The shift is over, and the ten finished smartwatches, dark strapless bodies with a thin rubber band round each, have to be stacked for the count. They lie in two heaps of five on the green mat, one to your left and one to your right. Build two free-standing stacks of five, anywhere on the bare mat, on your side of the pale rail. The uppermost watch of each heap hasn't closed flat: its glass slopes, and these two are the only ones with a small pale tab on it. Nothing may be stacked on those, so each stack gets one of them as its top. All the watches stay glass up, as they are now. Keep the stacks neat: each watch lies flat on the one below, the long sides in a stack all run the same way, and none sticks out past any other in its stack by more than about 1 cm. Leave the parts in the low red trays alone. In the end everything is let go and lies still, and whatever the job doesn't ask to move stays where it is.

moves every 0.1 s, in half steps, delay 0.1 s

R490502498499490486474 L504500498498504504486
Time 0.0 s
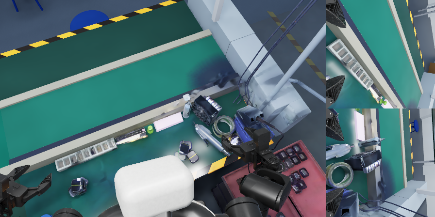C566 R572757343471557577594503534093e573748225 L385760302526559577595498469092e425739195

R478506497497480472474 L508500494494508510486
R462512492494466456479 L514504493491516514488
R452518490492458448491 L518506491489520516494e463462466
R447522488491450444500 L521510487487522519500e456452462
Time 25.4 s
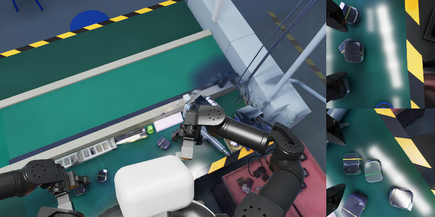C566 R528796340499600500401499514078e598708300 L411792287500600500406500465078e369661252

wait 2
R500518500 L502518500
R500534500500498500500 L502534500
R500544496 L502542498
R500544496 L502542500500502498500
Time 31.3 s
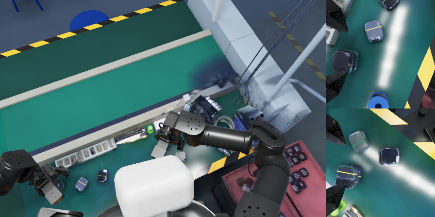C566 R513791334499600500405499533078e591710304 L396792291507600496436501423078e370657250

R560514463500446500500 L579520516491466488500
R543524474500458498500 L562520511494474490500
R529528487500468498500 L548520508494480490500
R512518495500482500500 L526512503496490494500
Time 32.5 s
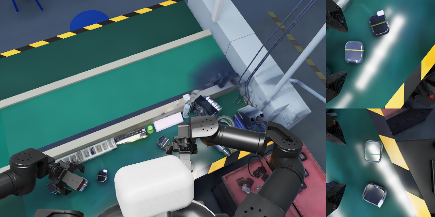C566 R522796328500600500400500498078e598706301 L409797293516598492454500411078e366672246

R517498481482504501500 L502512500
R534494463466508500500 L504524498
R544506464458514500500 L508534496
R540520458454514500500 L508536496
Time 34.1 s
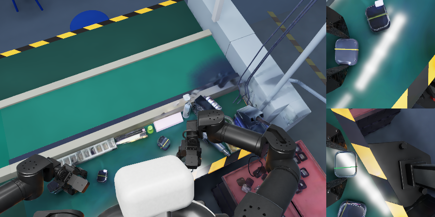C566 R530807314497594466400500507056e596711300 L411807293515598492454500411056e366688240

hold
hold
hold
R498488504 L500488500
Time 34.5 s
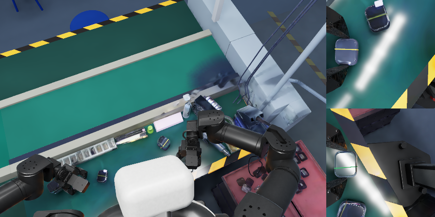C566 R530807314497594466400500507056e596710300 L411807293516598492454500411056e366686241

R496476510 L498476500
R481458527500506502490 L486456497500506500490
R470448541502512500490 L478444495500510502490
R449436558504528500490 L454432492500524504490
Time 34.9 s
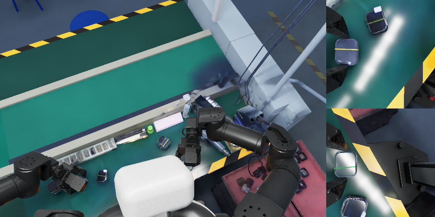C566 R527800318497594466401501512056e595709301 L410799293516598492452501412056e367674246

R435430565504540500490 L440426489500534502490
R429432573504544502490 L414434492500536506490
R423440575504544502490 L402446492500536506490
R429460569502540502490 L408474492500532504490
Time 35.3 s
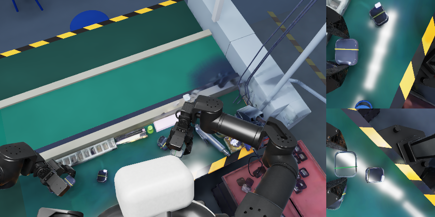C566 R514788331487594470410501543056e591707305 L397786291514598488430501429056e370656251

R433476563500534502490e455512520 L412498494500526502490
R452506548500522502490e457520512 L442522493498514500490
R463526530500512502490 L466536496498506502490
R483534513 L490534498
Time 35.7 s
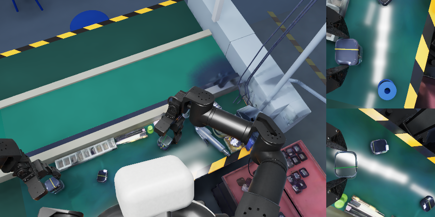C566 R504788341480594473418500558056e584709308 L385789290510599486421500439056e370656252

R494528506 L496526498
R498516502 L498514500
R498504500 L498506498
hold
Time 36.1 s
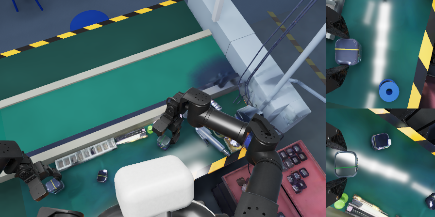C566 R503791342480594473419500559056e582710308 L385792289511598486421500439056e369660252

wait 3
R500502502 L496504500
R500504502 L496506500
R500504500
R498504498
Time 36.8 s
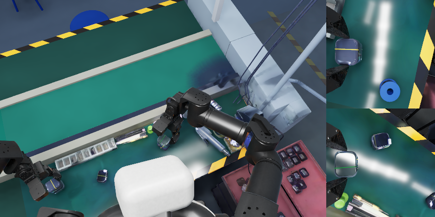C566 R503792342480594473419500559056e582711308 L384793289510598486421500439056e369661252

R498504498500500500524 L500500500500500498523
R500502498500500500524 L500500500500500498523
R500502500500500500520 L500500500500500500520
R502502500500500500508 L502500500500500500509
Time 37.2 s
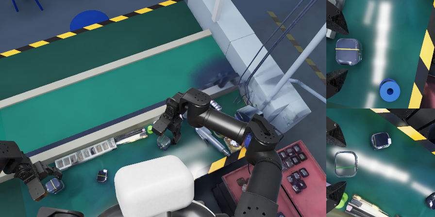C566 R503792342480594473419500559077e582711308 L384793289511598486421500439076e369661252

hold
hold
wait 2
R500486500 L502482500
R500472500 L506462502
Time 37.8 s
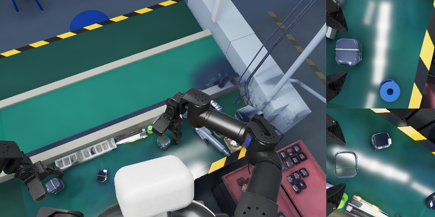C566 R503792341480594473419500559079e583710308 L384792289511598486421500439078e369660252

R497462482506496498500 L538464512502488502500
R498462462512494497500 L571476519502476502500
R495482430524486491488 L607492519500460500500
R498500414535480486488 L623502528502446500500
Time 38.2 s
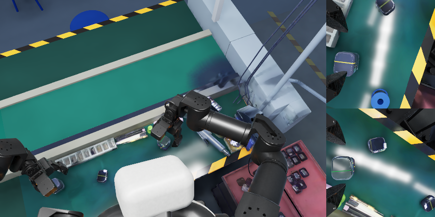C566 R504786336485597483417498556077e586709307 L396787294511599489434499424078e369659251

R493512398535474484491 L635514528502444498500
R497520400533476481500 L635520528500444496500
R496528412527480483500 L617524521500454494500
R495520444510486490500 L577512514502474492500
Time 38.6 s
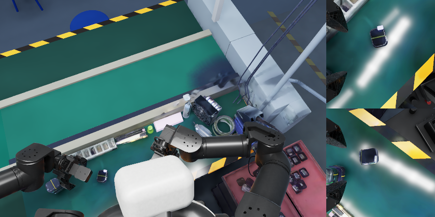C566 R503789319499600507409496542068e587711306 L418791299511599494466498406078e368680245

R498520456510488490500 L579516518503466488500
R501524474517492489500 L563522521502468494500
R500534464513488489500 L570532509500474492500
R501520484506494494500 L534518504500488498500
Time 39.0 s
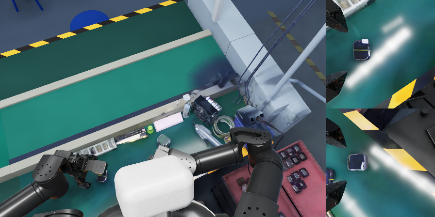C566 R503794313505599516407499536068e582714306 L429795302516599499488501401078e372708236

R500508492e492494508 L516506497
Re496492508
hold
hold
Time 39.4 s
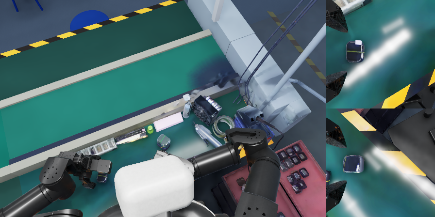C566 R503796311506598516406499535068e580714307 L431796302517599498488500401078e374713236

hold
R500514502 L504516502
R502532506 L506534502500498500500
R506544504 L510544498
R504544502 L510544498
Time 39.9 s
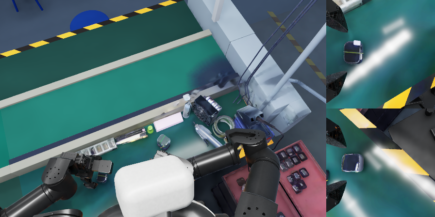C566 R503800313505598517406499535068e580715306 L432801302517599499489501401078e375715236

R504536502 L508534498
R504526500 L504524498
R502514500500500498464 L502512500500500498462
R500506498500500498464 L502506500500500498462
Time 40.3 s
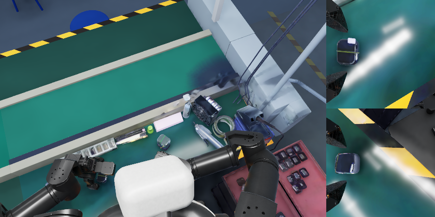C566 R503805313506598517406499535060e580717306 L433806302518598499489501401073e377718236

R500502498500500500472 L500502500500500500468
R502502498500500500488 L498502500500500500486
R502502498500500500488 L500502500500500500485
R502502498500500500488 L498502500500500500485
L498500500
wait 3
R506486502 L496488498
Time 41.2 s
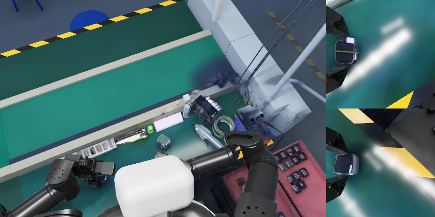C566 R503805313505598517406499535044e580716306 L433806302518598499489501401056e376717236

R510472506 L492476498
R509452518500486500490 L476458495500506502490
R507438526498472502490 L460448492500512502490
R506428540498452502490 L432438489502530502490
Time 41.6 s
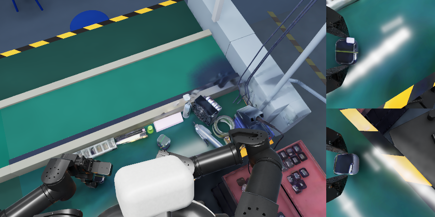C566 R506799313505599514403501525044e584710307 L429800300518598497485500401056e372705238

R504426548500436502490 L425444487502540504490
R502450542504462502490 L434456493502530506490e474294581
R500452550504460502490 L421456484500538506490
R496446548500432502490 L391448471500552506490
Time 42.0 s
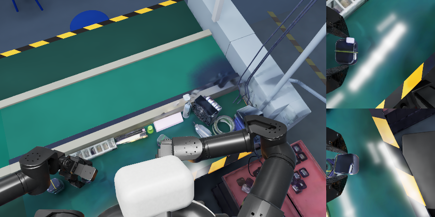C566 R506789317498599512401500485044e588696311 L419790297519598494459503409056e367672247

R494434584506424504490 L365450472500554510490
R490440592506424504490 L373462470498552506490
R484460589508430502490e457458524 L391478475498542502490
R480478587510436502490e451482522 L403490480500534502490
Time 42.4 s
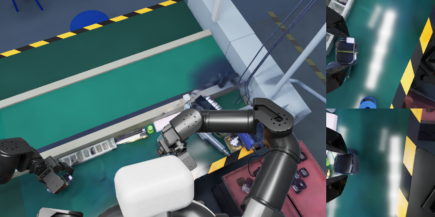C566 R505779332489599510425498434044e585685315 L395781292513598488428501431056e372651251

R481510561506456504490 L429510485500520500490
R486528545506474502490 L448524490500508500490
R491532520502488500490 L476530493
R492526506 L492528496
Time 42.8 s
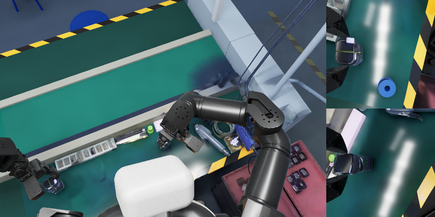C566 R503783341485598510441500419044e579685317 L385784289511598487421501439056e371652251

R496512502 L500516498
R498502502 L500506500
R496496504
R496496504
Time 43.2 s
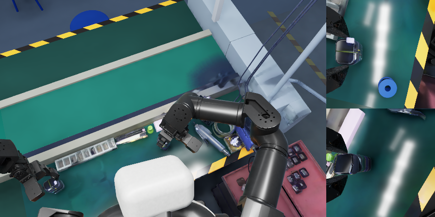C566 R502786341485598510442500419044e578687317 L384787289512598487421501439056e370655251

R496496504
R496496504
R496496502
R498498502
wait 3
L500502500
R500502500 L500504500
L500504500
R500504500
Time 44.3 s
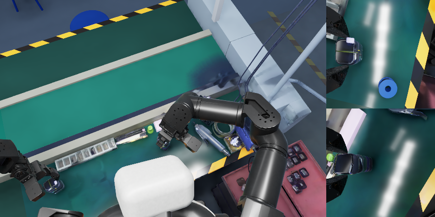C566 R502785342485598510442500418044e578687317 L384787289512598487421501439056e370655251

R500504498500500500524 L500500500500500500523
R500502498500500500524 L500500500500500500523
R500502498500500500520 L500500500500500500520
R502502498500500500508 L500500500500500500509
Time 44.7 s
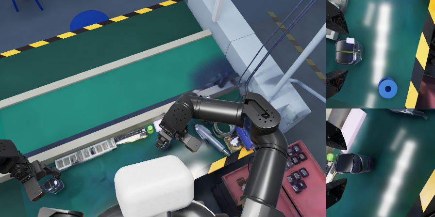C566 R502786342485598511442500418065e578687317 L384787289512598487421501439076e370656251

hold
hold
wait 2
R500480500 L500480500
R500460500 L500460500
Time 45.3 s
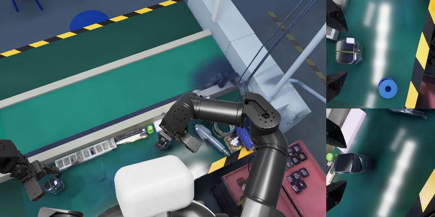C566 R502785341485598510442500418067e578685317 L384786289512598487421501438078e371653251

R510432510 L490436496
R519418515 L478420489
R541432528 L453434480
R557452533 L437456473
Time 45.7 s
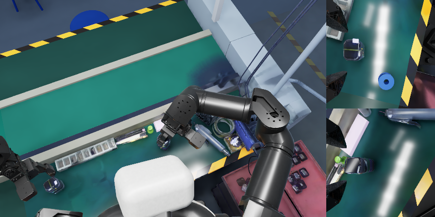C566 R506772343485598510443499418067e582680316 L381773287512598487421502439078e374645249

R557474529 L437478473
R543484524 L447488480
R524494511 L473496487
R508496504 L490498496
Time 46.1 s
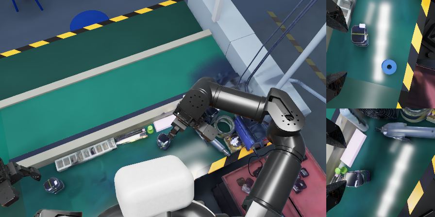C566 R516769348485598511442500419067e587677314 L370770283511598487421501439078e376642247

hold
hold
hold
hold
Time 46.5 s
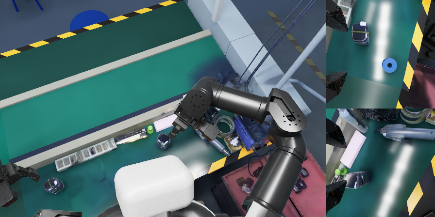C566 R516769348485598511442500418067e588677314 L370770283512598487421501439078e376642247

hold
hold
hold
hold
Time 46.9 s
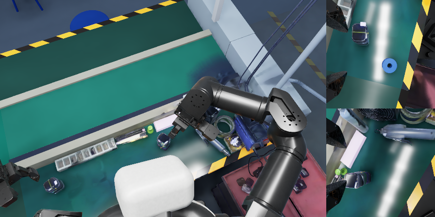C566 R516768348485598511442500418067e588677314 L370770283512598487421501439078e376642247

hold
hold
hold
hold
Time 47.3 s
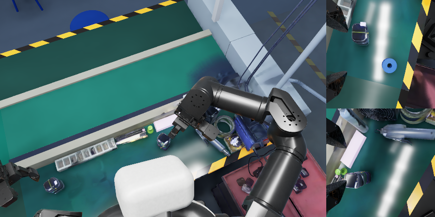C566 R516768348485598511442500418067e588677314 L370770283512598487421501439078e376642247

done
